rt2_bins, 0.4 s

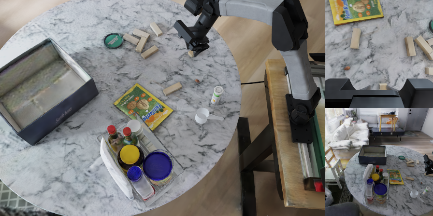R 399 -252 54, 41 24 -88, 61 -79 7, 42. Camera 468 454 905, 4 -46 -89, -100 -7 -1

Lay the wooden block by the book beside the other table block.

0 137 164 124 146 112 122 90
